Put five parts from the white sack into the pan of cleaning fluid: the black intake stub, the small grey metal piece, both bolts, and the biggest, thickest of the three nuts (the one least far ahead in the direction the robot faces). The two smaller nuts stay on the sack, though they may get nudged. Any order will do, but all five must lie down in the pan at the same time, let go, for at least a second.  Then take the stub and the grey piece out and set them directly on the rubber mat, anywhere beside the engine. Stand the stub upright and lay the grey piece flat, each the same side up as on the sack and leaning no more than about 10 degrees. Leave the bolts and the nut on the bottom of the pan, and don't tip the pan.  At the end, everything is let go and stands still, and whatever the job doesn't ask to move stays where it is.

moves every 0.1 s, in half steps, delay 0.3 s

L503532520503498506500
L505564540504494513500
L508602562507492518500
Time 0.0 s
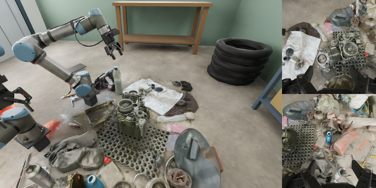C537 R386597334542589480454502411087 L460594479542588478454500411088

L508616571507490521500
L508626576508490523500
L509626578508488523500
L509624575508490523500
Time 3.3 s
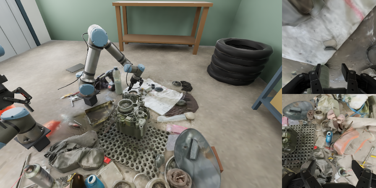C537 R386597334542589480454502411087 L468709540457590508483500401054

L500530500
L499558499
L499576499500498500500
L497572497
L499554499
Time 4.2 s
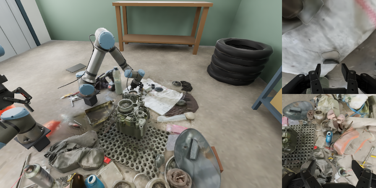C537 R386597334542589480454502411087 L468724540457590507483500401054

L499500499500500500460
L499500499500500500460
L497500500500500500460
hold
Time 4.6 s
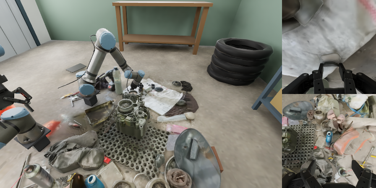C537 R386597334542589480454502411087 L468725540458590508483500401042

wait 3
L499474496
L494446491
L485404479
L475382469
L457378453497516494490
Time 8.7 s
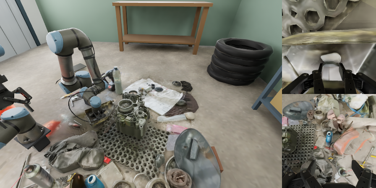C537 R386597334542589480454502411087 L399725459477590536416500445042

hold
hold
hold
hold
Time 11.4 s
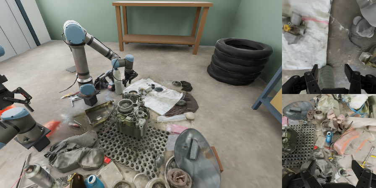C537 R386597334542589480454502411087 L468689534486599507443498418068

L624508586506476509500
L625510587504474510500
L624510586504474510500
L624518586504474510500
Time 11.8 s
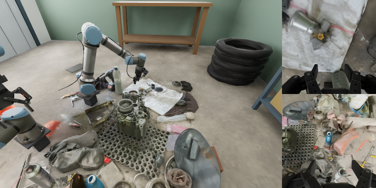C537 R386597334542589480454502411087 L491691549479597508456498410068

L621526583506476509500
L608552576506476509500
L594572567506478509500
L558580541503482509500
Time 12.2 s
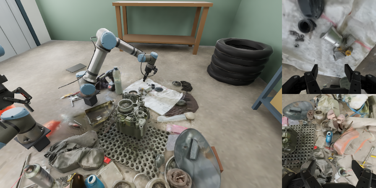C537 R386597334542589480454502411087 L514694564472596506472498404068

L531570523503486506500
L506540506501492504500
L503516506
hold
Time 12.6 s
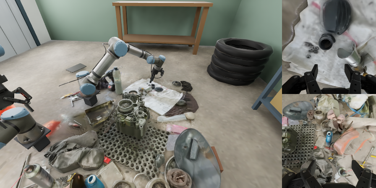C537 R386597334542589480454502411087 L529706575466594505484500401068

hold
hold
L518514504
L537526509
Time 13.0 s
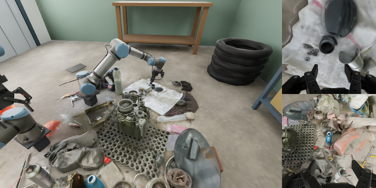C537 R386597334542589480454502411087 L530709575465593505487500401068

L547544507
L542552506
L524556502
L511552500
L501536499
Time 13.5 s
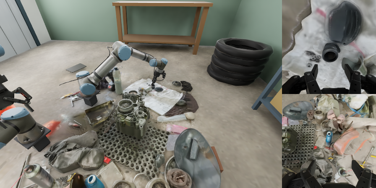C537 R386597334542589480454502411087 L535715577465593505487500401068

L500528497
L501512499499500499460
L501508499499500499460
L499502499500500500460
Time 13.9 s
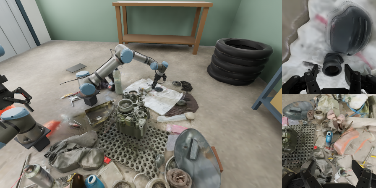C537 R386597334542589480454502411087 L538723577465593505487500401068

L497500500500500500460
L499500499500500500460
L500500497500500500460
L499500499500500500460
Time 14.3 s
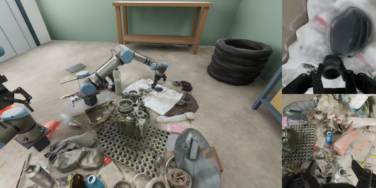C537 R386597334542589480454502411087 L538724577465594504487500401046

hold
L499474499
L499448499
L490408493
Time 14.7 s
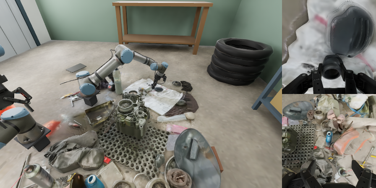C537 R386597334542589480454502411087 L538724577465594505487500401046

L483386489
L452376469500504497490
L430382454499510496490
L399412434496518493490
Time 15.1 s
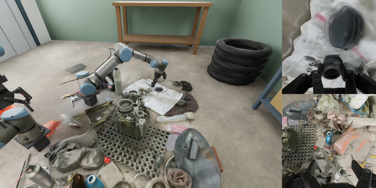C537 R386597334542589480454502411087 L537714576465594504487500401046

L387438428496524490490
L373468420496526490490
L376478420497526489490
L373488417496526490490
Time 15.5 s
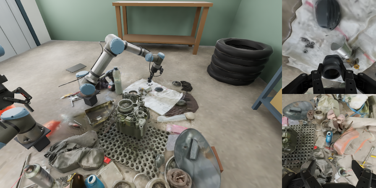C537 R386597334542589480454502411087 L523695567468595505479498402046

L375488418494526489490
L372488418496526490490
L373488420496526490490
L372488418496526490490
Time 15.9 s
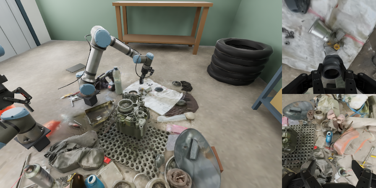C537 R386597334542589480454502411087 L499692552475597507463498407046

L372488418494526489490
L372490416494526489490
L376490417497526489490
L376496414496526490490
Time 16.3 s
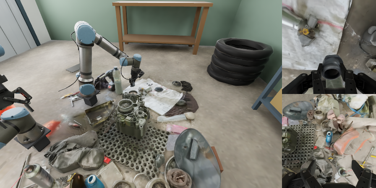C537 R386597334542589480454502411087 L475690537483598508448497414046

L379498411496526490490
L379504409501522499490
L382506406510518504490
L382512403514516511490
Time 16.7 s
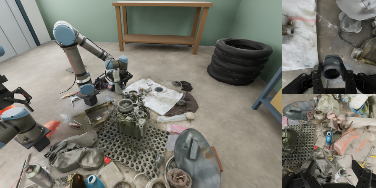C537 R386597334542589480454502411087 L452689522490599507435499424046

L385514400513516510490
L386518399513516510490
L386520399514514509490
L388524400514514511490
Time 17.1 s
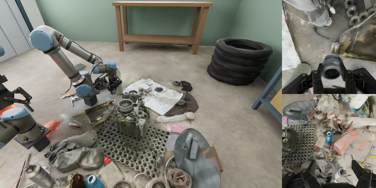C537 R386597334542589480454502411087 L430690504488598513426500433046

L388528400514514511490
L395546404513514510490
L402562409511514509490
L427588432507508504490
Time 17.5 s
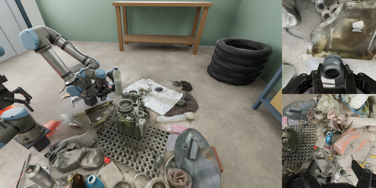C537 R386597334542589480454502411087 L409694486484596523420500440046

L447604451
L476596479
L487578490
L499552499
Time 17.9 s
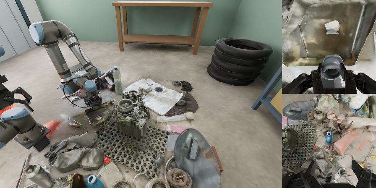C537 R386597334542589480454502411087 L393707471481594530416500446046

L499542499
L500522500500500500516
L499510501500500500516
L500500500500500500516
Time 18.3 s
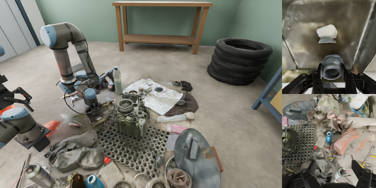C537 R386597334542589480454502411087 L391720468481594530416500446046

L500500500500500500513
hold
hold
hold
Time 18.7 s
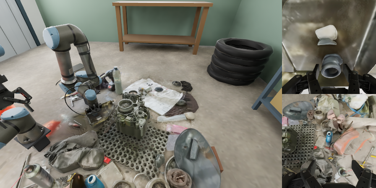C537 R386597334542589480454502411087 L390722469481594530416500446062

L504468501497498497500
L506434503494496497500
L524392519492492494500
L536378534492490494500
L570386560490488490469
L586406576490488490469
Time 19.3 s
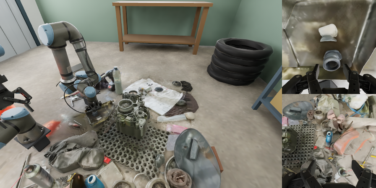C537 R386597334542589480454502411087 L391715469482594528417500444062

L604440594490488490469
L610460600490488493484
L612478606490488493500
L612480606490488493500
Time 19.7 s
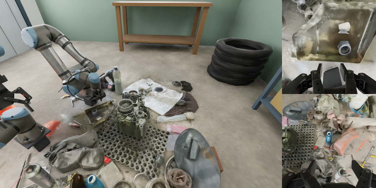C537 R386597334542589480454502411087 L404696480485597520421501438040

L611484604492490491500
L612486606490490493500
L611490607492490491500
L611494610490488493500
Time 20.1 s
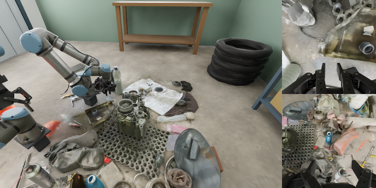C537 R386597334542589480454502411087 L424691499488598513426500433031

L607500611494488494500
L607504614496488496500
L604510614499490496500
L604514614499490496500
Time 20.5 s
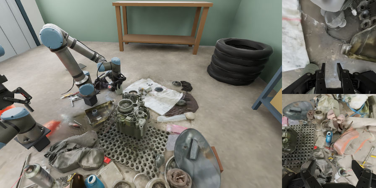C537 R386597334542589480454502411087 L444689519493599507431500428031

L601518614501490496500
L601518617501490496500
L601520617500490497500
L601518617499490496500
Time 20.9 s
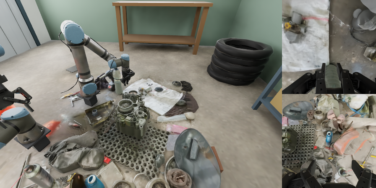C537 R386597334542589480454502411087 L464691539495600505436501423031

L599520615499490496500
L597520615499490496500
L599520615500490497500
L601520617500490497500
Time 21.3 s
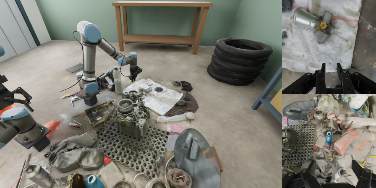C537 R386597334542589480454502411087 L482694561497600505441503419031

L599528615500490497500
L597536615499490496500
L584562600499490496500
L576580588500490497500
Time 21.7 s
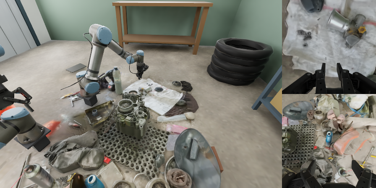C537 R386597334542589480454502411087 L501698582499600505446504416031

L546584553499492499500
L525574528499494499500
L504544507
L504518504
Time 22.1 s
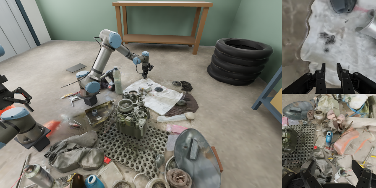C537 R386597334542589480454502411087 L516709600501600505452505413031

L501500501
L500500500
hold
L513522493
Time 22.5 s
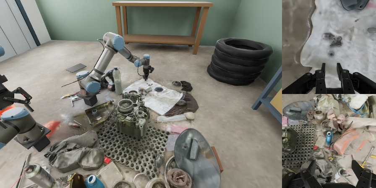C537 R386597334542589480454502411087 L518716602502600504453505412031

L526542486
L527558485
L517556489
L506544494
L501532499
L500516500501500501469
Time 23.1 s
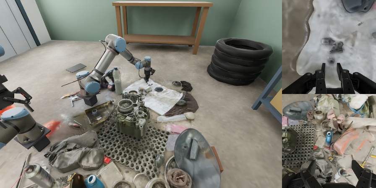C537 R386597334542589480454502411087 L522724600502600504453505412031

L500508500501500501469
L500502500500500500469
L500502500500500500482
L500502500500500500482
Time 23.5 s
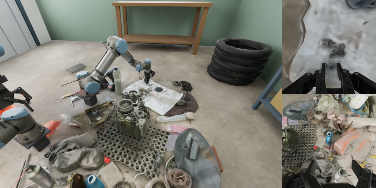C537 R386597334542589480454502411087 L522729600501600505453505412025

L499502499500500500482
hold
hold
hold
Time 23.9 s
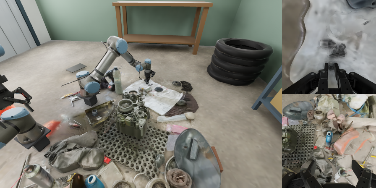C537 R386597334542589480454502411087 L522729600501600505453505412019

hold
L499474499
L497448497
L489406489
L479386479
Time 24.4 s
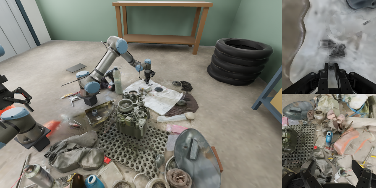C537 R386597334542589480454502411087 L522729599502600504453505412019

L452380452501502501490
L434390430501504501490
L413418406501508504490
L405440397500510503490
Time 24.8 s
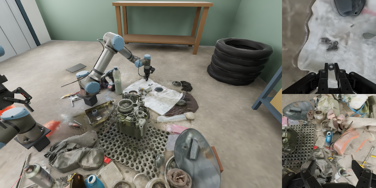C537 R386597334542589480454502411087 L519713597501600504453504412019

L398464390501512504490
L396472389501512501490
L396476389501512504490
L396476389501512504490
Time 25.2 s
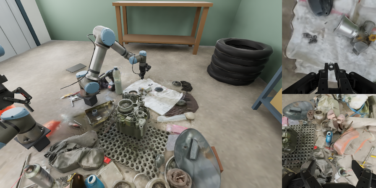C537 R386597334542589480454502411087 L503699580499600504449503414019

L396476389501512504490
L395478387500512503490
L393476389500512503490
L395476390501512504490
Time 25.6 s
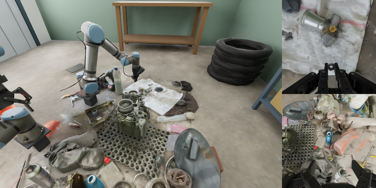C537 R386597334542589480454502411087 L484695559497600505442502418019

L395480387501512504490
L399484386501512504490
L401490382501512504490
L403494382503512503490
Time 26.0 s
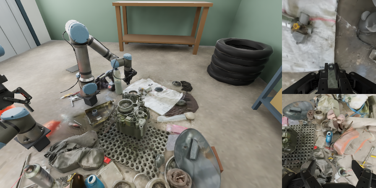C537 R386597334542589480454502411087 L464691539495600505436501423019

L405502378506514506490
L409506376508516506490
L412514373511520509490
L415518373511520509490
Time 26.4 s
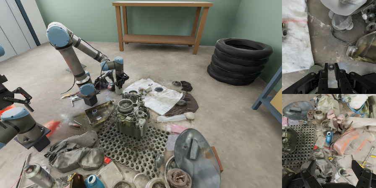C537 R386597334542589480454502411087 L446690517493599507431500428019

L419528372511520509490
L420534373511518509490
L426560382510516507490
L432578391508514506490
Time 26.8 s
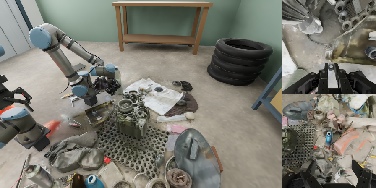C537 R386597334542589480454502411087 L430692494489598514422500437019

L453602420504508504490
L465610445
L486598477
L492580489
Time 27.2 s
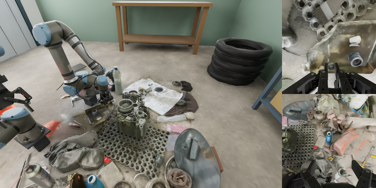C537 R386597334542589480454502411087 L417704473486597521417500445019

L500554500
L500542500
L501522499500500500514
L500510500500500500513
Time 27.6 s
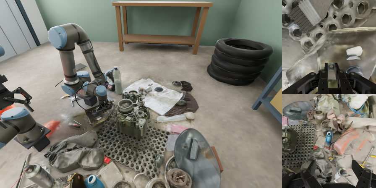C537 R386597334542589480454502411087 L414721468485596522416499446019

L500500500500500497513
L501500499500500497507
hold
hold
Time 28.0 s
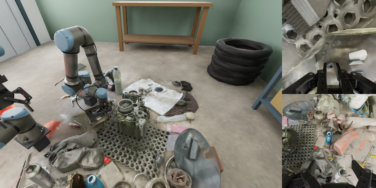C537 R386597334542589480454502411087 L414725468485596522416499446028

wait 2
L503466503499498499500
L504434504497496497500
L514390520493490496500
L520374534493488496500
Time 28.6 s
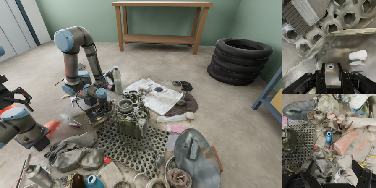C537 R386597334542589480454502411087 L413724468486597522416500445031

L543376567492486494516
L557394587493488493516
L571426612493486493516
L574446621493488493500
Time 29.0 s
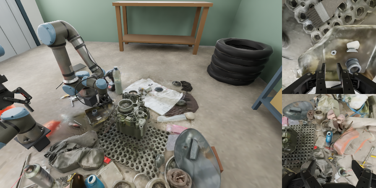C537 R386597334542589480454502411087 L416705472487598518420500441031

L580470629493486496500
L582476629492488494500
L588486627493486493500
L590490625493488493500
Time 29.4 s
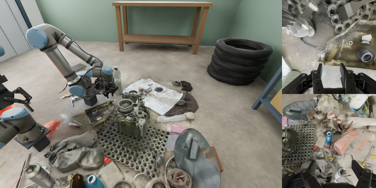C537 R386597334542589480454502411087 L429692492490599512425500434047

L595498622494484497500
L599500621494482500500
L602508615496480501500
L605512613499482501500
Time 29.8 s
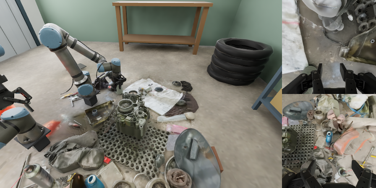C537 R386597334542589480454502411087 L445689515493599507431500428047

L608518610499482501500
L609520608499480501500
L608522607496480501500
L608522607496480501500
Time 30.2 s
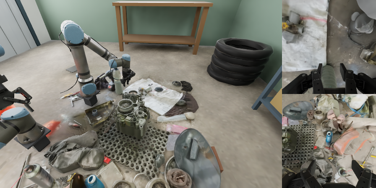C537 R386597334542589480454502411087 L464691536491600504439498420047

L608520607496480501500
L608522607497480503500
L608522607497480503500
L608522607497482503500
